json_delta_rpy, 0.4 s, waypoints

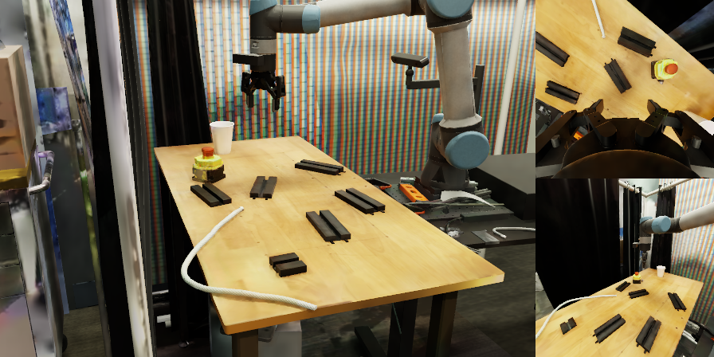R 597 -13 238, 1 -1 -100, 66 -75 1, 85. Camera 836 1434 530, -16 -93 -33, -98 17 0

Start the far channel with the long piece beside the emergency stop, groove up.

{"arm": {"position": {"x": 81.5, "y": 24.6, "z": -73.2}, "rotation": {"roll": 0.1, "pitch": 0.3, "yaw": 28.5}}}
